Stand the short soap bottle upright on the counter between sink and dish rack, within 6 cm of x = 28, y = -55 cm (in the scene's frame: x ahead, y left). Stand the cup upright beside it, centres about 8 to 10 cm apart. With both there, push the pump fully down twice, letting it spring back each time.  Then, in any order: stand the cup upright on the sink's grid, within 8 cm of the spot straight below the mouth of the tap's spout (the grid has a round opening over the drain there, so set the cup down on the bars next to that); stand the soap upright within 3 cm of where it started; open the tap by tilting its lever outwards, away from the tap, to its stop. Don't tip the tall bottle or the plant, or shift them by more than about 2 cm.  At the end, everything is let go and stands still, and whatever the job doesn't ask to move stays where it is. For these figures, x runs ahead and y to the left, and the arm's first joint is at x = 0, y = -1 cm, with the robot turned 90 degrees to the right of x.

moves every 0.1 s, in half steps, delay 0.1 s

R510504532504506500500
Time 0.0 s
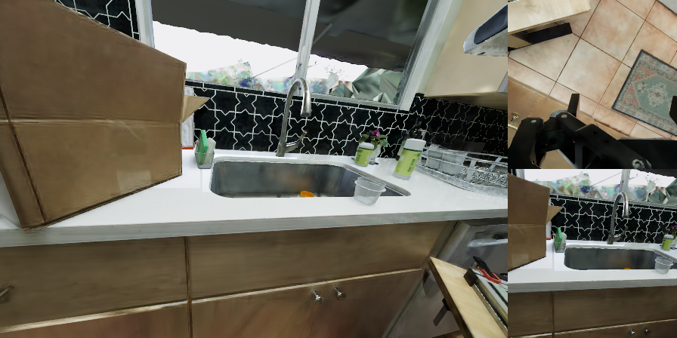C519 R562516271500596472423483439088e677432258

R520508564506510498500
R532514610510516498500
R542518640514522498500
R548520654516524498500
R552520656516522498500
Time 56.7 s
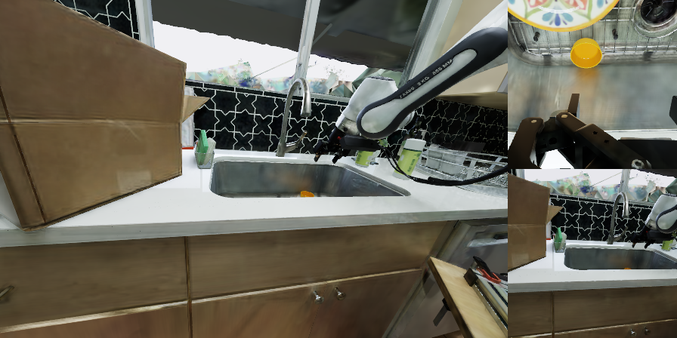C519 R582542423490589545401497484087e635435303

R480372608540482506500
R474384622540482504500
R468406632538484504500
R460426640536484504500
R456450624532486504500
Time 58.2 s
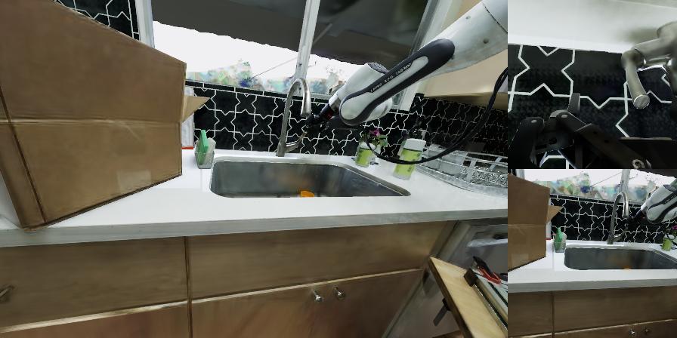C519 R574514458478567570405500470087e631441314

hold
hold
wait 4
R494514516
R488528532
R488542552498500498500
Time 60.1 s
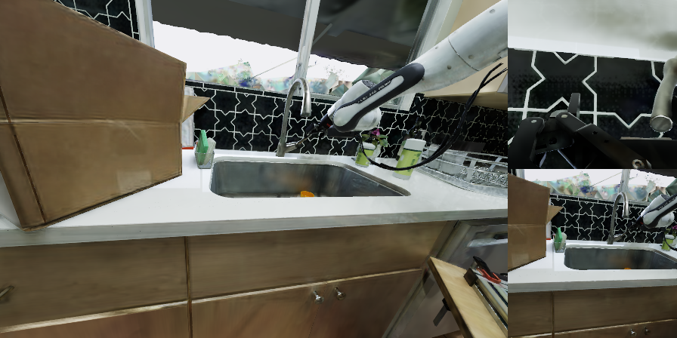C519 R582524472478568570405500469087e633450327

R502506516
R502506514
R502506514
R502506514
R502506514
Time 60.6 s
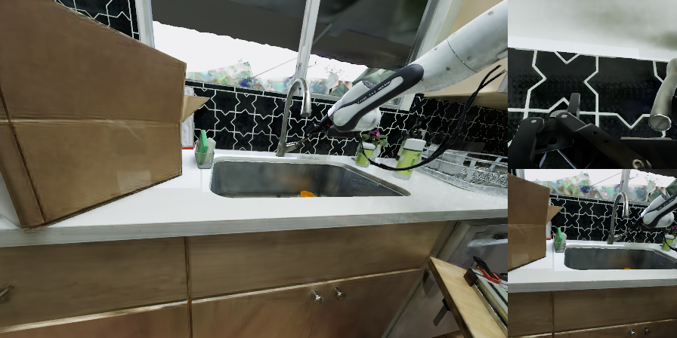C519 R582525473477568570405500469088e633450327

R502506514
R504506512
R504506510
R506506508
R508506506
R508506504
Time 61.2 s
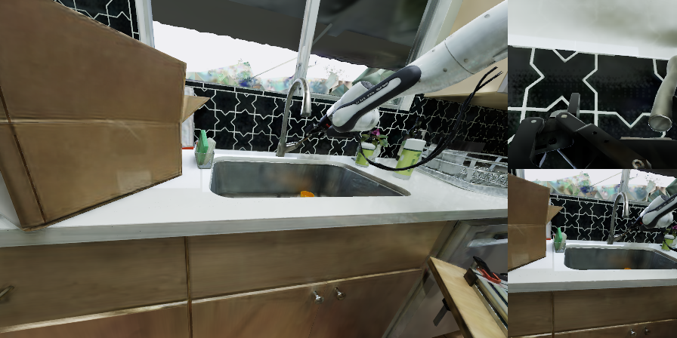C519 R581525474477568570405500469088e633451328

R510506504
R510506504
R502490484
R496474466
R504446438
R512422410
R518418398
R522426394494502500500
R520454410492502500500
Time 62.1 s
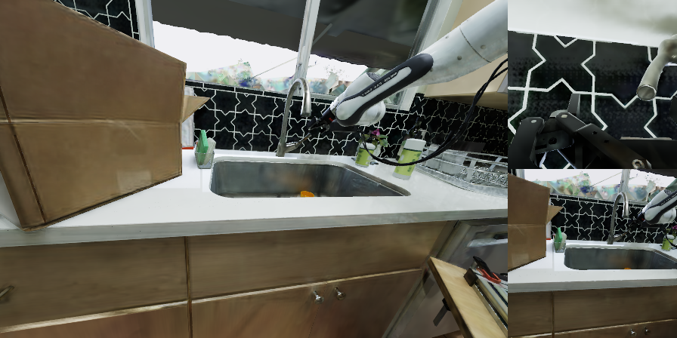C519 R581515470477566572405501468088e634446323

R516480428490502498500
R512498444492502498500
R506506454492502498500
R504506460492502498500
R502502462494502498500
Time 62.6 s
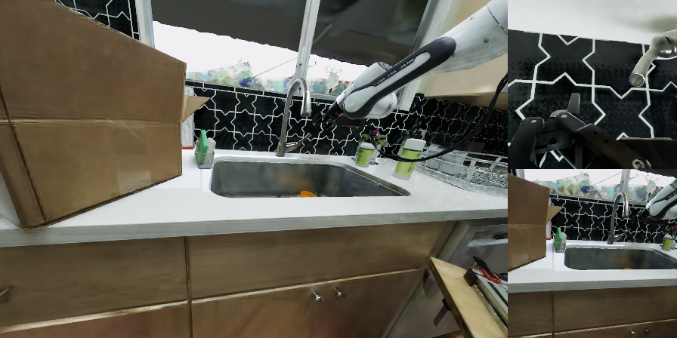C519 R583511464477567571405500468088e636441316

R502498466
R504496474
R504498484
R504500494
R502502502
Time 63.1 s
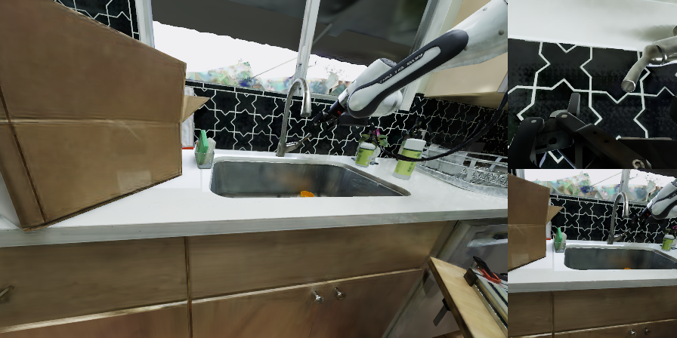C519 R584511459478568569405500469088e637439313

R498504506
R496504508
R496502508
R496502508
R496502508
R496502508
R496502508
R496500508
R496498508
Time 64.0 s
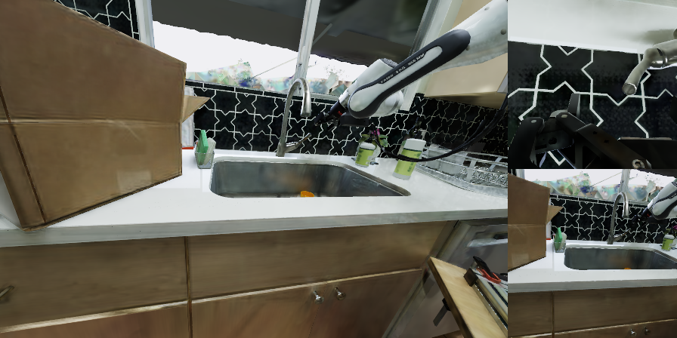C519 R584511459478569569405500469088e637439313

R496496508
R498498506
hold
hold
hold
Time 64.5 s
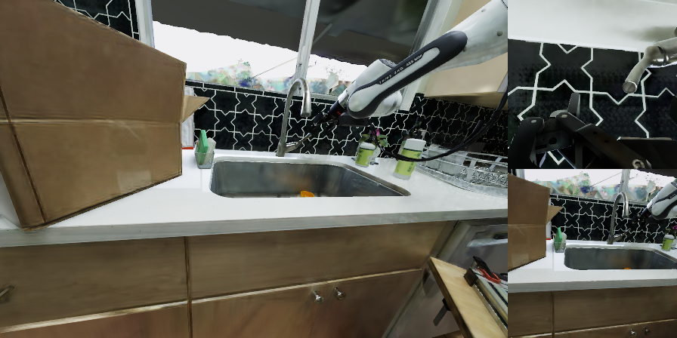C519 R584511460478569569405500469088e637439313

hold
hold
hold
hold
hold
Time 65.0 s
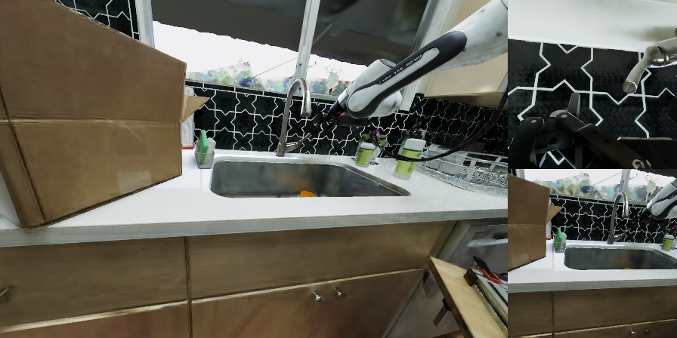C519 R584511460478569569405500469088e636439313

hold
hold
hold
hold
hold
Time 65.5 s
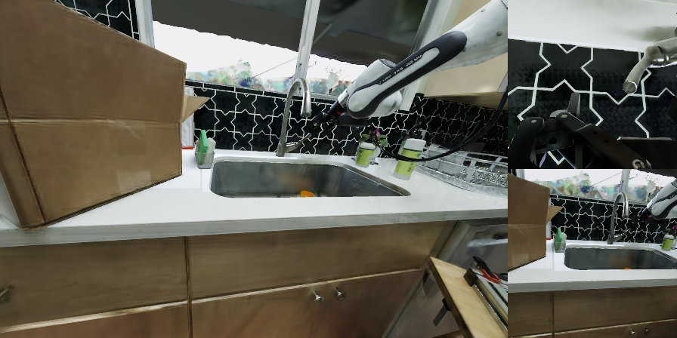C519 R584511460478569569405500469088e636439313

hold
hold
hold
hold
hold
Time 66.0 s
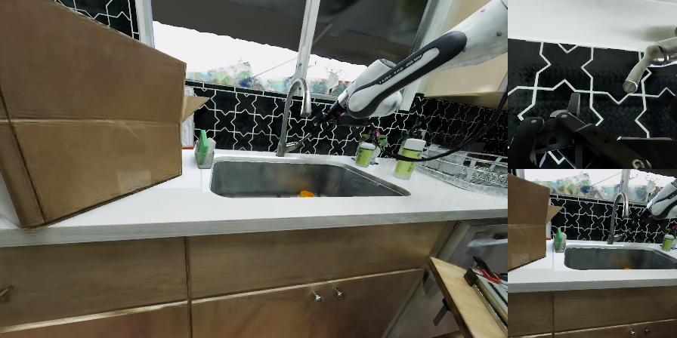C519 R584511460478568570405500469088e637439313

done
